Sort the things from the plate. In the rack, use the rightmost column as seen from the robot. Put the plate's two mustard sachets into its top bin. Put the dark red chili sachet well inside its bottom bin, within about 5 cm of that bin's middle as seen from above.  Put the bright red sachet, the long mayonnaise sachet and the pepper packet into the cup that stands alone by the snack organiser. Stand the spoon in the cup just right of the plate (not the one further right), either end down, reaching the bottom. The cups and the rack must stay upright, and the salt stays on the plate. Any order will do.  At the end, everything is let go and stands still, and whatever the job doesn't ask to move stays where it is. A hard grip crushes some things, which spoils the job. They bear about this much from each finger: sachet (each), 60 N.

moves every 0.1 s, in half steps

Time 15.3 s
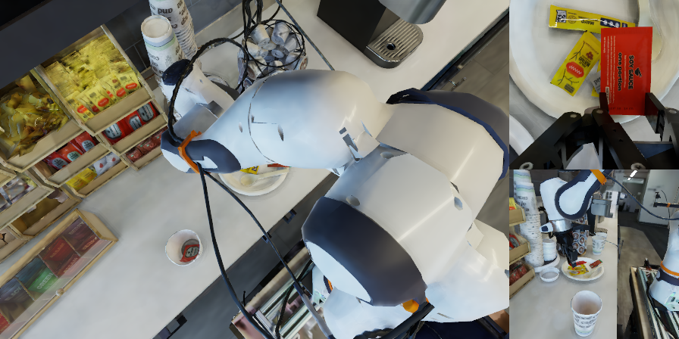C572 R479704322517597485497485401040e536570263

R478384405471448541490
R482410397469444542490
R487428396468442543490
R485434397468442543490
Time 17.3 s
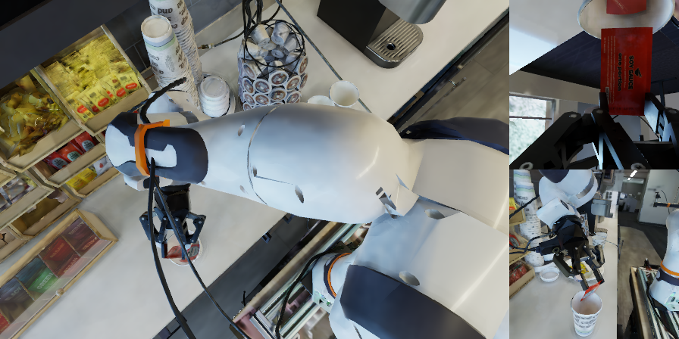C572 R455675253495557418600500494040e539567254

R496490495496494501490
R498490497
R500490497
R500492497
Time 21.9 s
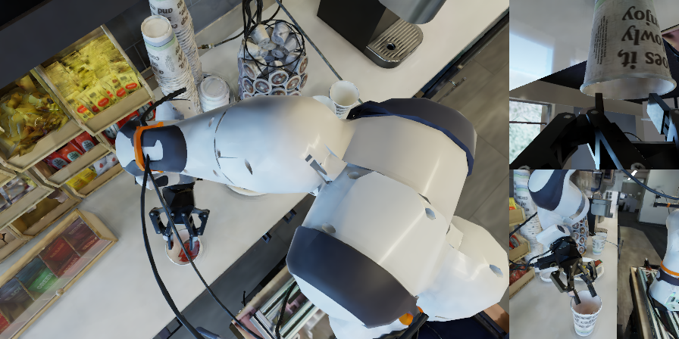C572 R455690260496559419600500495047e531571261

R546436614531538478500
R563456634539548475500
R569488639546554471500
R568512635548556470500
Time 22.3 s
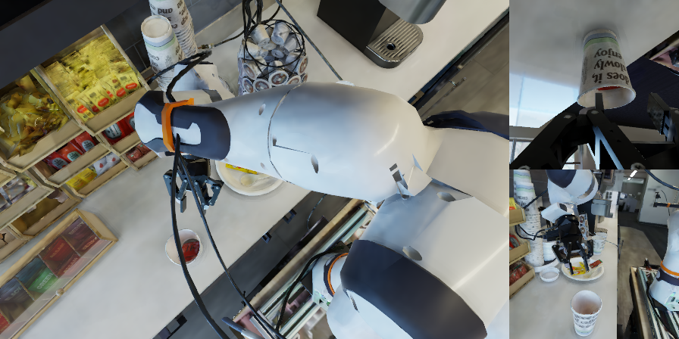C572 R462684279489573433597493476047e542567256

R565534627548556470495
R562546624548556470495
R561558622548556470500
R561562622548558470500
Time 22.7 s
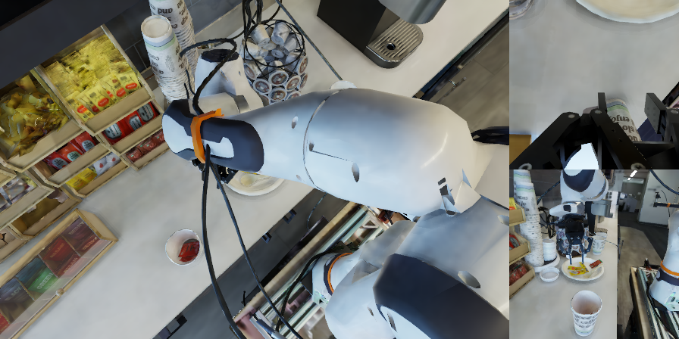C572 R473692303486592463584491446042e548565252

R556568616545554472500
R550570608541552475500
R539572589535544480500
R530574573528538483500
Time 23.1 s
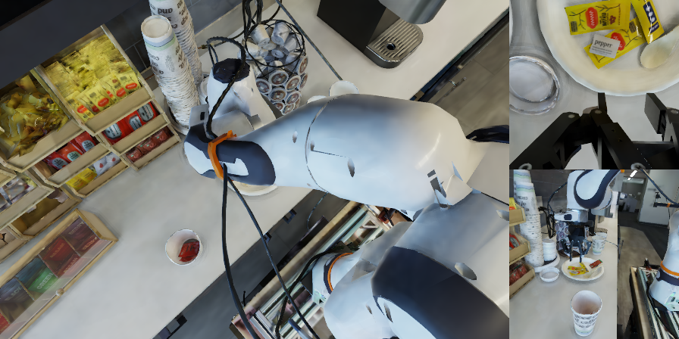C572 R482701319491599488568497427042e548565253

R518566555519528488500
R509558541513522490500
R501540527507516492500
R498526517503512495500
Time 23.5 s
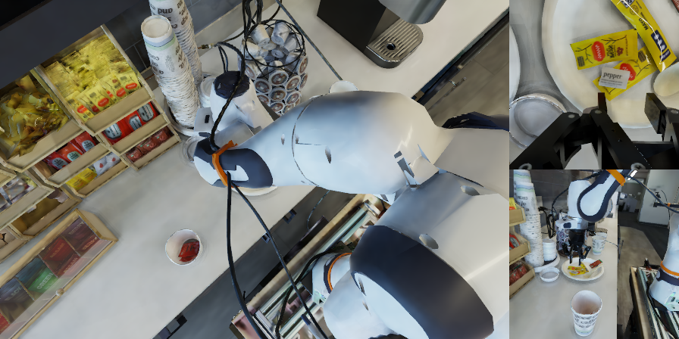C572 R484707324495600496562500421042e545566256

R496516511500508497500
R495512509500508497500
R495510509499506498500
R496510508499506498500
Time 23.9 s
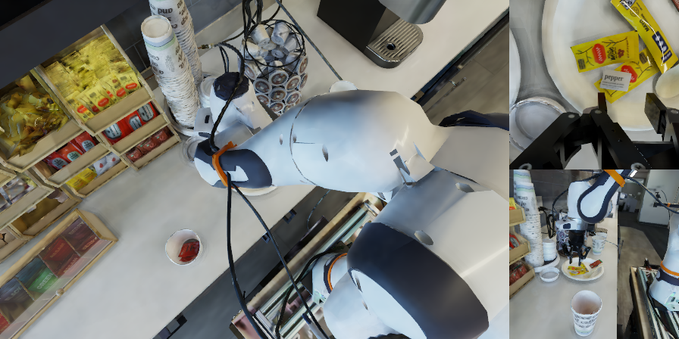C572 R484708324495600497560501420042e544567257

R495510507
R493508508
R493506508
R495502507
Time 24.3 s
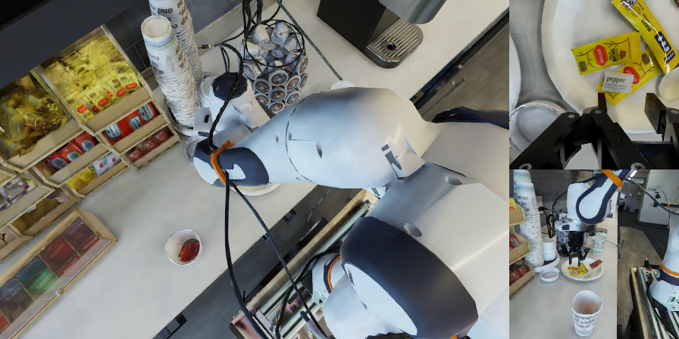C572 R484709325495600497559500419042e543567258

R498500504
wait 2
R503498498
R503498498
R503498498
R503498498
R503498498
R503498498
R503498498
R503498498
R503498498
R503498498
R503498498
R503498498
R505520496499496498500
R506544495499494498500
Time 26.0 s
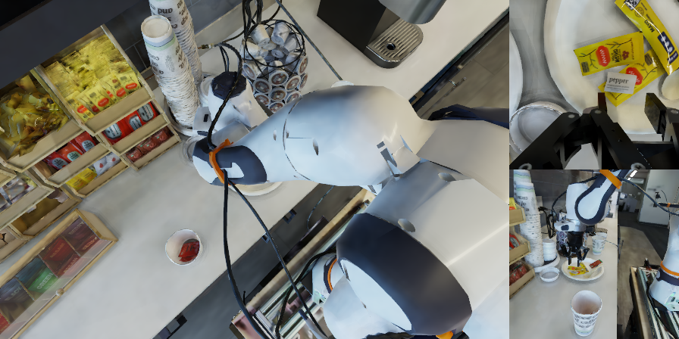C572 R484710325496600496559499419042e542568259

R505558496500494500500
R500568500
R494562502
R491554505
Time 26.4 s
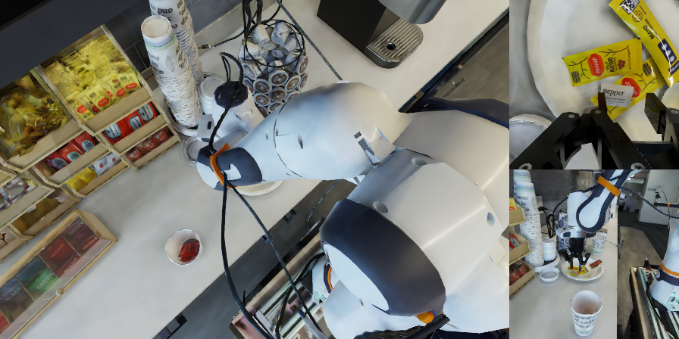C572 R486717324497600496560499420042e539569262

R488540504
R485528504
R485520504
R485514504
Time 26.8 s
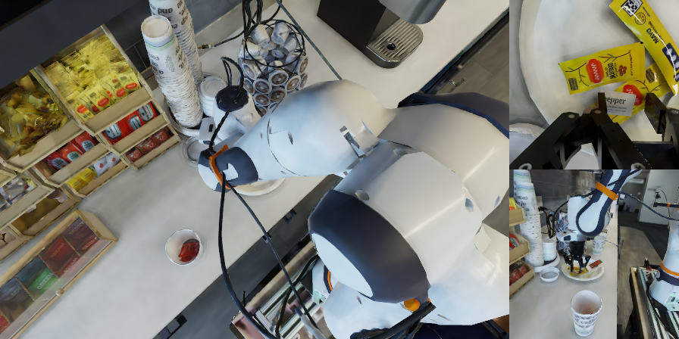C572 R486720324497600496560498420042e537570265

R484512505
R485512504
R485512504
R487512503
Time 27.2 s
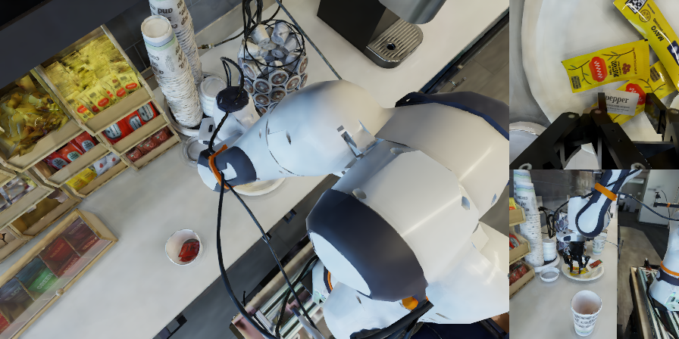C572 R485720324496600496560499420042e537570265

R490508503
R493508501
R496508501499500498492
R497508500499500498492
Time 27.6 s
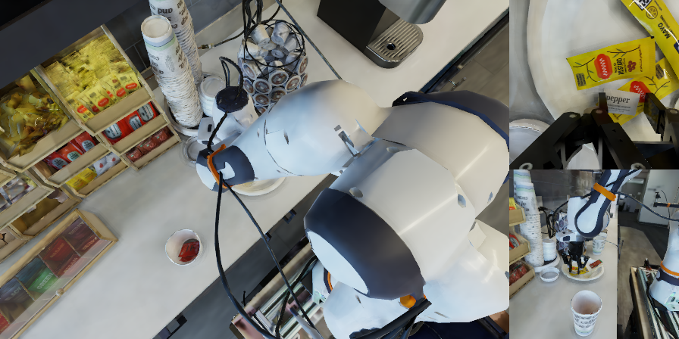C572 R484720325495600497561501421038e536571265

R499508498499500498494
R503510495
R503508495
R503508495
R503508495
R503508495
R503508495
R503508495
R503508495499500498465
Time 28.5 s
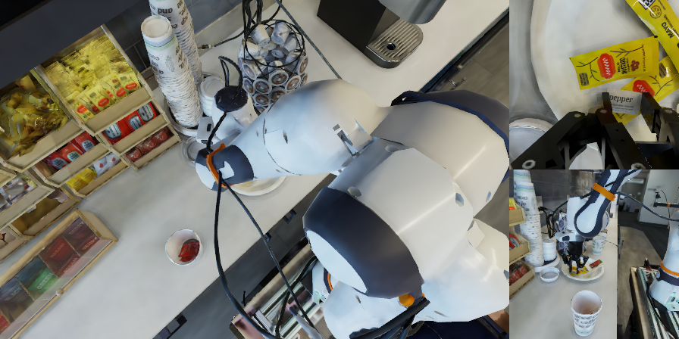C572 R484720325495600497561501421033e536571265

R503508495499500498465
R505508493498500497468
R505512491498500497478
R505512491498500497487
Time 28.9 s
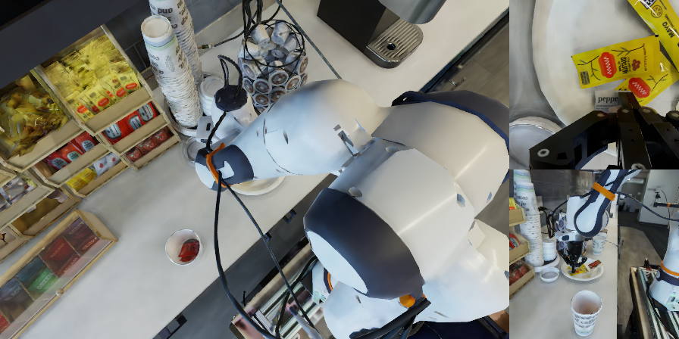C572 R483720325495600497561501421001e536571265

R507512492
R507510492
R507510492
R507510492
R507510492
R507510492
R507510492
R507510492
R507510492
R507510492
R507510492
R507510492
R507510492
R507510492
R507510492
R507510492
R507492492
R507474492
R502454499
R497436505
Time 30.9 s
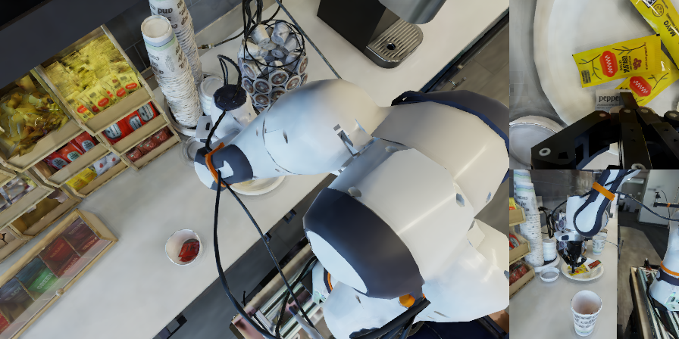C572 R483719326495600497561501421000e536570265

R494428512498500497540
R492428516498500497540
R502442509499502496540
R511456504499502496532
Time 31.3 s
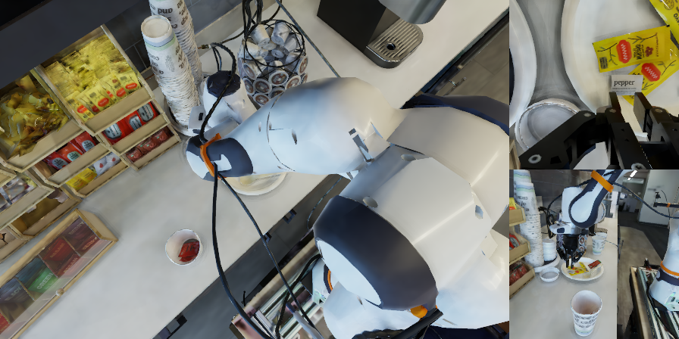C572 R479713328494600496562501421021e538569263

R517470499501502494523
R520476497501502494513
R519478495498502494505
R519478495498504494500
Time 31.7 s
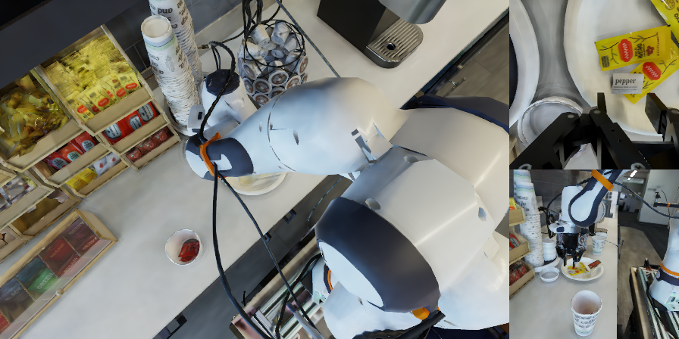C572 R479712328494600496562501422044e539569263

R519478495499504496500
R517478499
R514482499
R510490497
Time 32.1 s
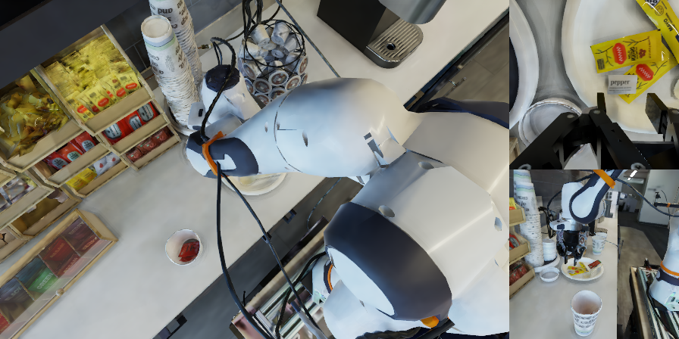C572 R481709329495600496561500421044e540568261

R506498495
R503504495
R502506496
R499504498
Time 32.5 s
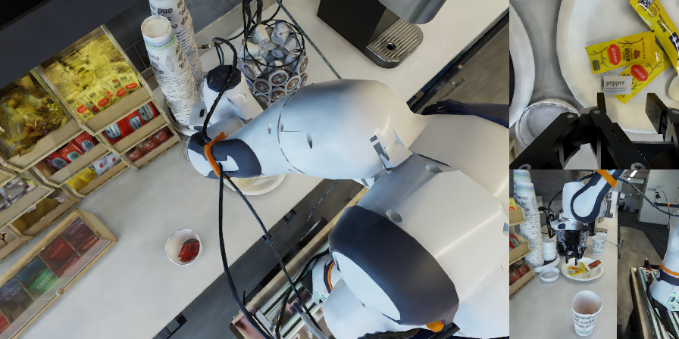C572 R482709328496600496561499420044e541568260

hold
R497502502
R497502502
R497502502
R497502502
R497502502
R497502502
R497502502
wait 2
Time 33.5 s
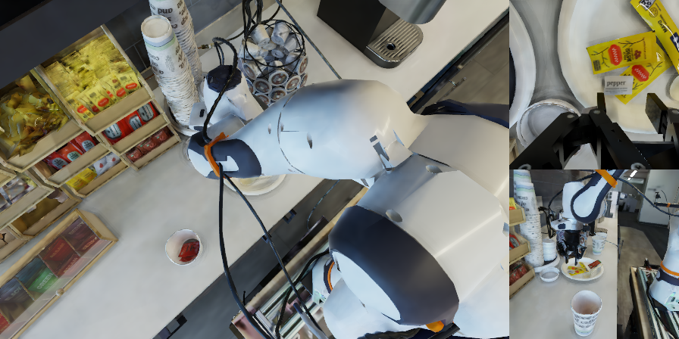C572 R482709328496600496561500420044e541568260

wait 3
R499502498499512498500
R499502498499524498500
R499502498498544497500
R499502496498558497500
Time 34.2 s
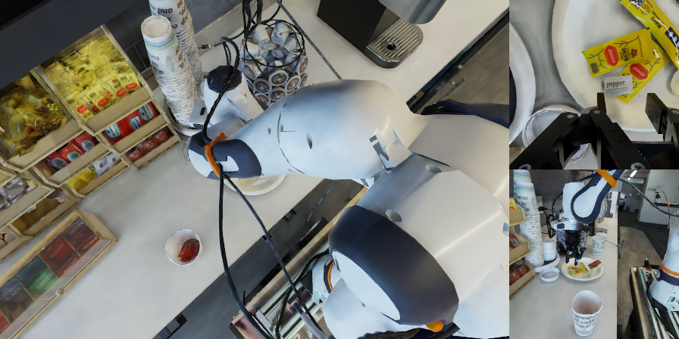C572 R482709328496600496549499413044e541568261

R499502496498570497494
R501502494498578497494
R502502496496580495495
R503500498498582494500
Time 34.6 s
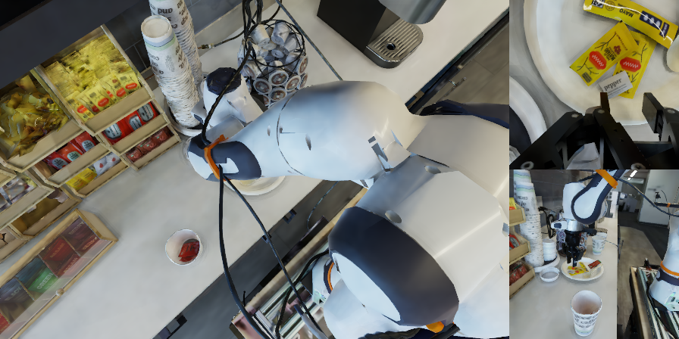C572 R481709327496600496512497401038e541568260

R503500498498582494500
R503500498498584494500
R503500498498584497500
R506498498498584497500
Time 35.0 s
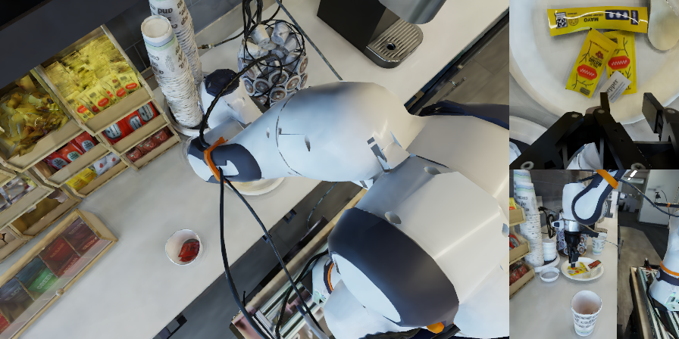C572 R481709327496600497475496403038e541568260

R506498498498580497500
R505498496498576497500
R505498496498566497500
R505496496498556497500
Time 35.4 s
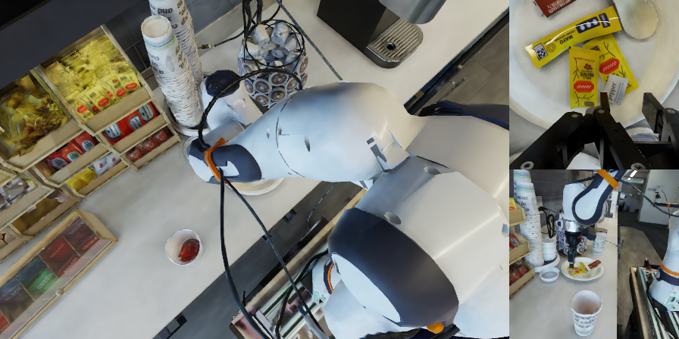C572 R482710326496600497439495421038e541568260

R505496496499544496500
R506496498500534497500
R505496496500520497500
R506496498499512498500
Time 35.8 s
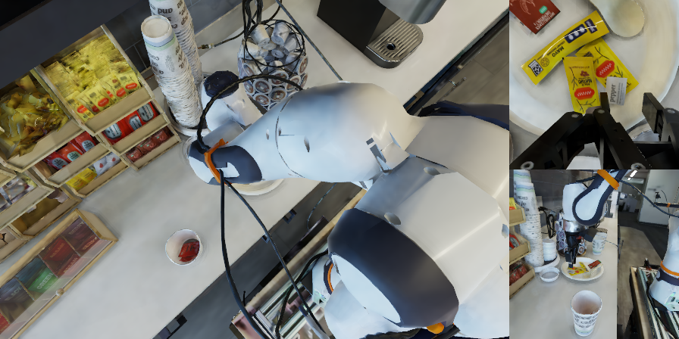C572 R482710326497600497425495434038e541568260

R504496499499506498500
R504496499
R503496498
R503496498
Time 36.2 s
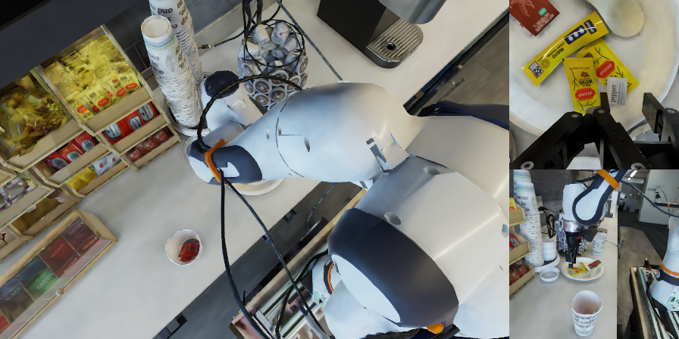C572 R482710326497600497424496435038e541568260

R503496498
R503496498
R503496498
R503496498
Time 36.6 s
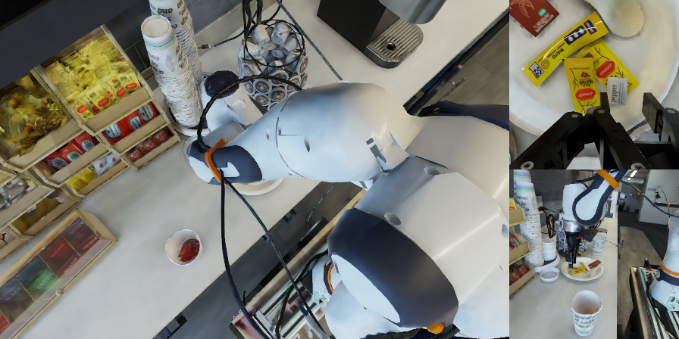C572 R482710326497600497424496436038e541568260

R503496498
R503496498
R502496499
hold
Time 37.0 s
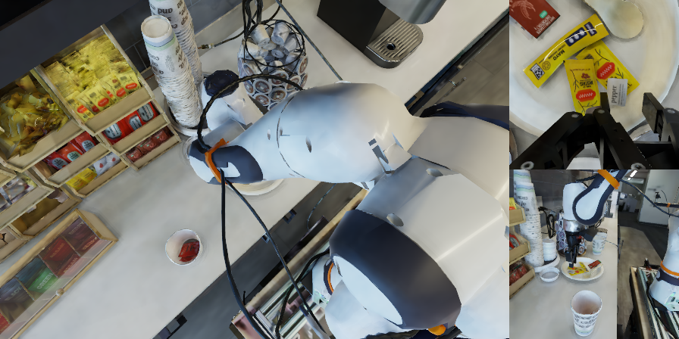C572 R482709326497600496424496435038e541568260

hold
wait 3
R500524500
R502546499
R502560499
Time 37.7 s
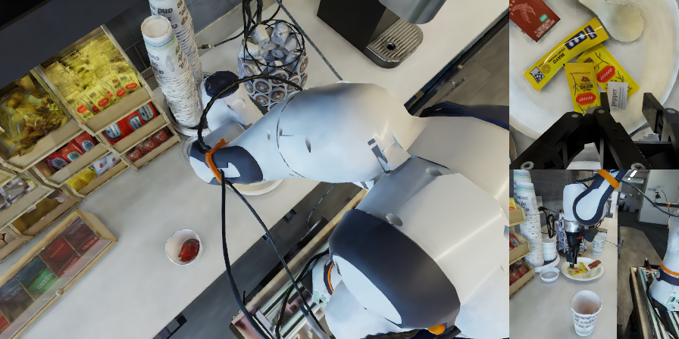C572 R483711325498600496424496435038e540568261

R497570502
R492564503
R489554506
R487540506
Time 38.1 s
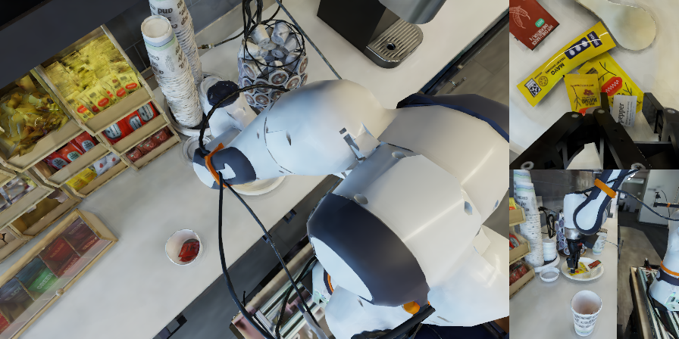C572 R484718325500600496424497436038e537570264

R487530506502500506500
R484520505502500506500
R484516505502500506500
R485514504502498506500
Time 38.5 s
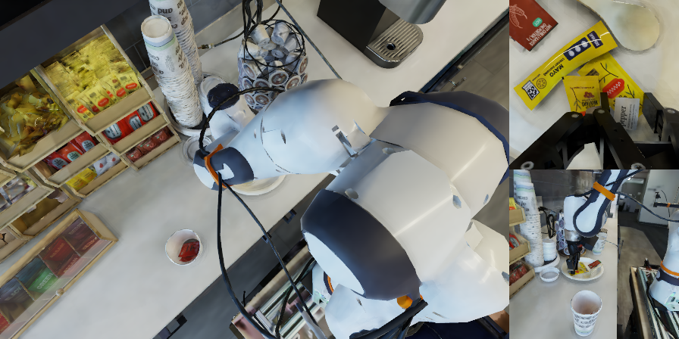C572 R484720325500600496423497436038e536571265

R485514504502500506500
R487514503
R490514503
R496512501
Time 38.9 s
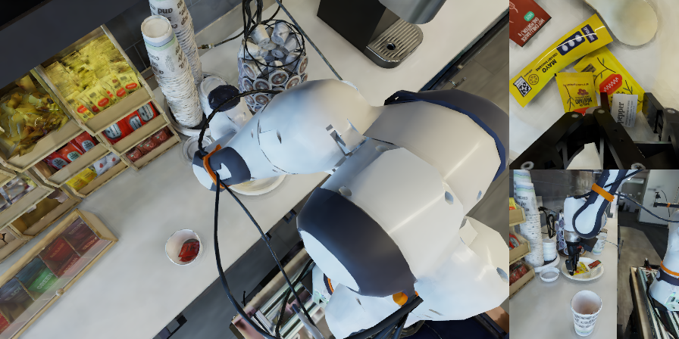C572 R482721325497600497423496436038e535571266

R498506501
R500506500500498500489
R502506499500498500489
R502506499499500498491
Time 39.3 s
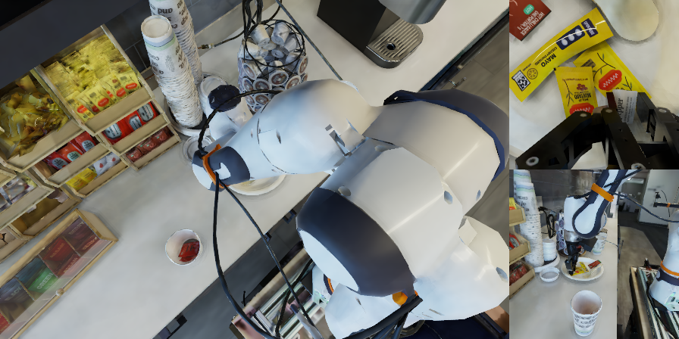C572 R482720326496600498424496435026e534571266

R503508495
R505508496
R505508496
R505508496
R505508496
R505508496
R505508496
R505508496499500498473
R505508496499500498473
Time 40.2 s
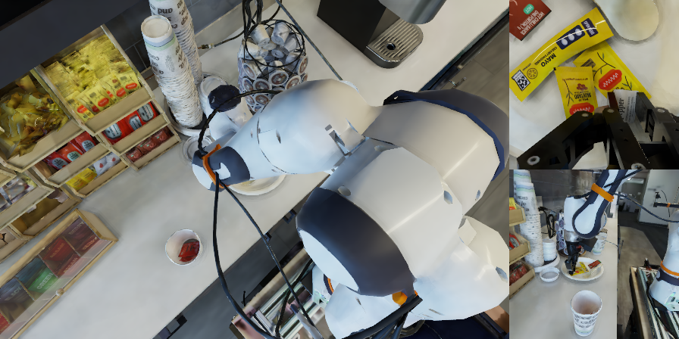C572 R482720326496600498424496435023e534571266

R503508495499500498476
R505508496498500497478
R506508495498500497478
R505508496498500497478
R505508496
R505508496
R505508496
R505508496
R505508496
R505508496
R505508496
R505508496
R505508496
R505508496
R505508496
R505508496
R503478495
R505450493
R496404472498502497490
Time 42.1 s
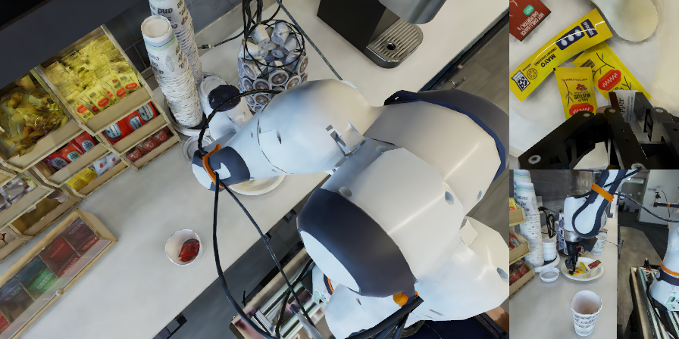C572 R481719326496600497424495435022e536571264

R486360453499506498490
R468346411500512497490
R458352373502516496490
R456378341505520493490
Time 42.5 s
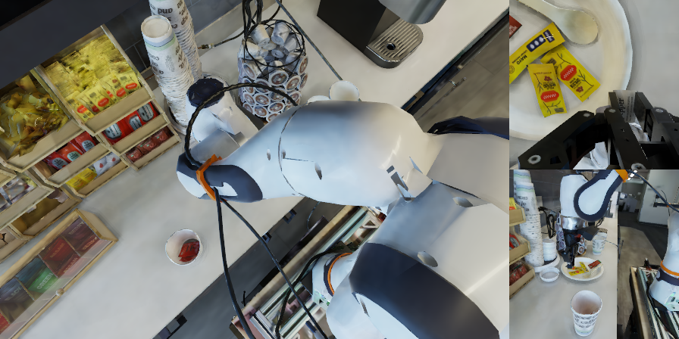C572 R473702314496600496422494438022e545566253

R460400330505522493490
R464420329507522492490
R465432334507522492490
R466448341507522492490
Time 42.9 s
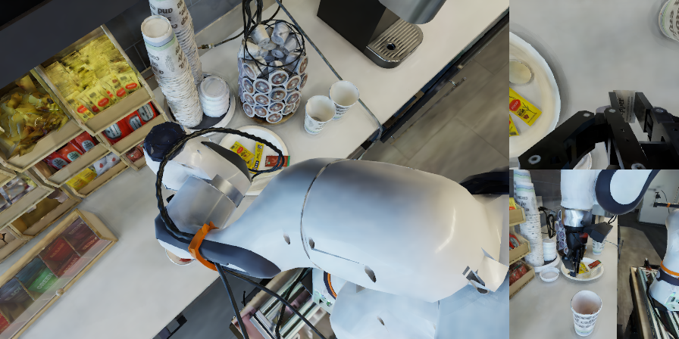C572 R463692287497600498417496444022e553564241

R465460346505522493490
R469474367503520495490
R475482387502518496490
R484486418501516494490
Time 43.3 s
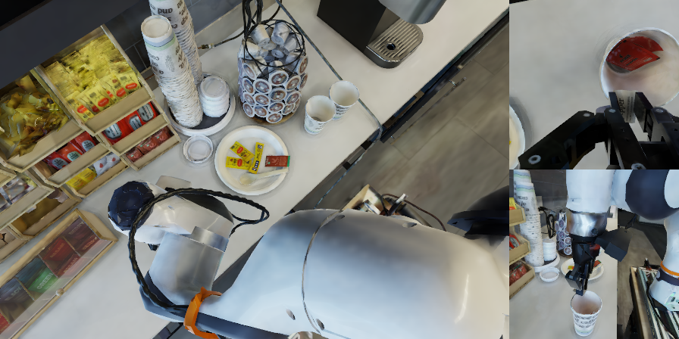C572 R456691266498600499414498449022e554564237

R488486443502514496490
R495484471502510496490
R500484487502510496490
R500484497500508497490
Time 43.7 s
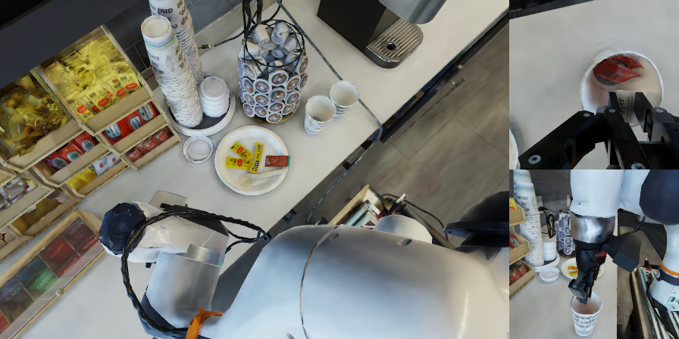C572 R454691260499600499413498451022e554564236

R503484500500508497490
R503484500500508497490
R501484502500506497490
R503484500502506496490
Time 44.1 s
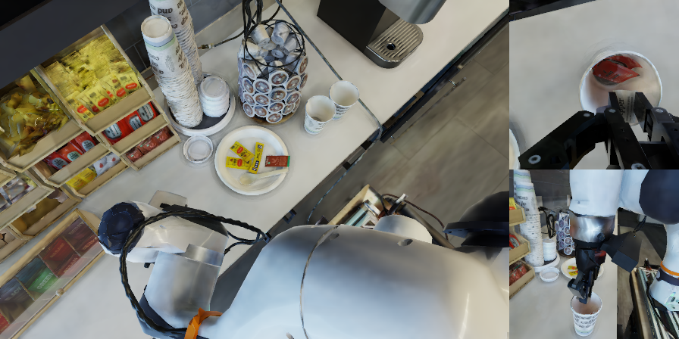C572 R454690260499600499412499452022e554564236

R504486502
R504490502
R505494503
R505498503
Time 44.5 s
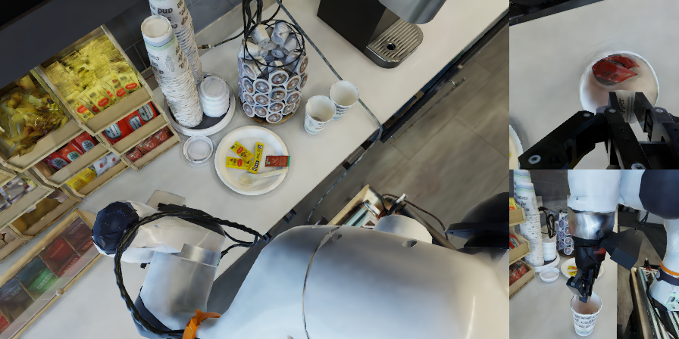C572 R454689260500600499411500454022e555564235

R504498505
R502500503
R502502503
hold
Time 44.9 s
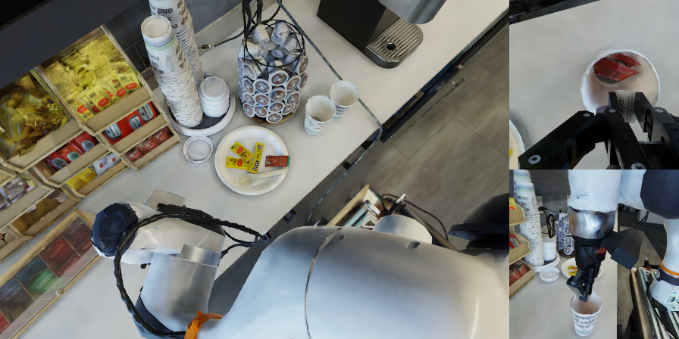C572 R454688260500600500411500454022e555564235

hold
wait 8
R500520500
R500542500
R500558500
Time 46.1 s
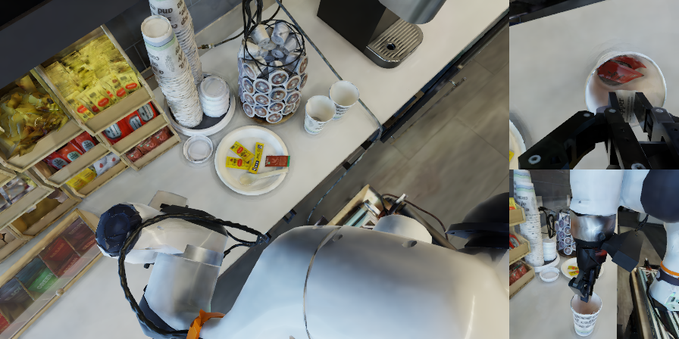C572 R456691260501600500411501454022e554564236

R496570498
R493564498
R490554497
R488534497
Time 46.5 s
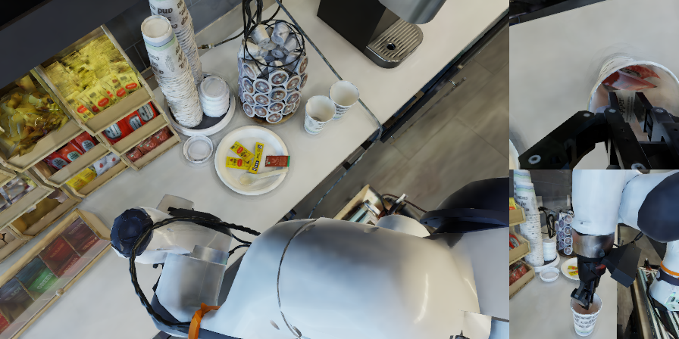C572 R457699260501600500412501453022e550564238

R488520497
R489510499
R487506500
R487506500500500503514
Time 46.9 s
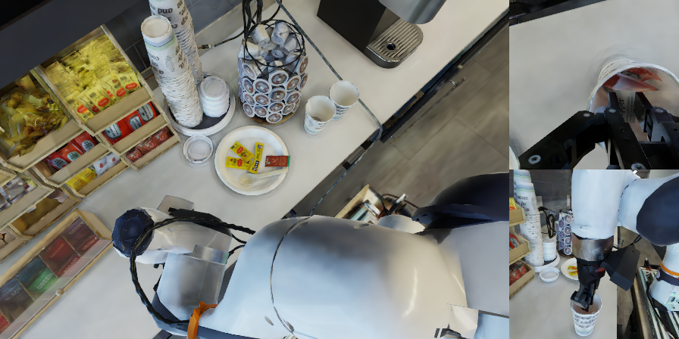C572 R456700260501600500412501453022e548565239

R489506499500500503509
R492506499498500501509
R494506499
R496504501
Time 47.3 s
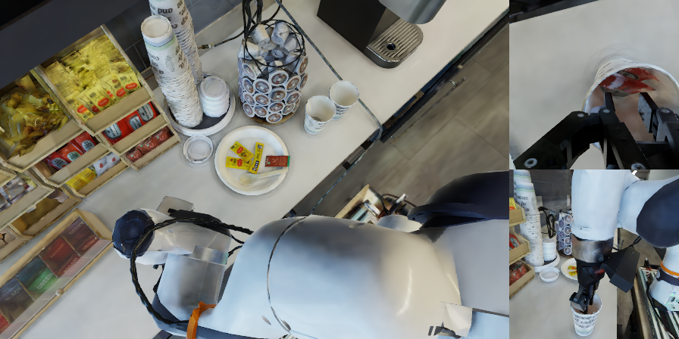C572 R456701260500600500412500453030e548565239

R496502501
R496500501
R496498501
R496498501
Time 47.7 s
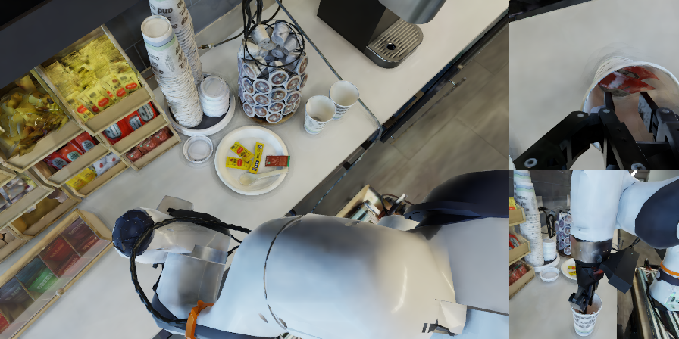C572 R455701260500600500412500453030e547565240

hold
hold
hold
hold
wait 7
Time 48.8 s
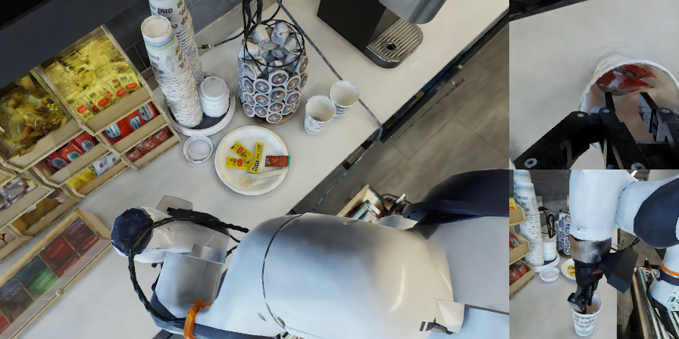C572 R455701260500600500411500454030e547565240

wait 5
R502470499
R502442499
R516406520500502503500
R531378542499504508500
